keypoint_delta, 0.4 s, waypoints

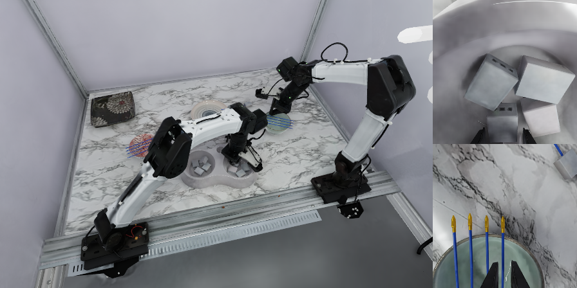R 237 679 683, -35 93 13, 30 -2 95, 12. L 72 734 478, -3 100 2, -63 0 -78, 32. Camera 768, 0 80 60, 100 0 0

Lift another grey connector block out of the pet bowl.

R500500500501500504499500496 L502509500502499505494499495
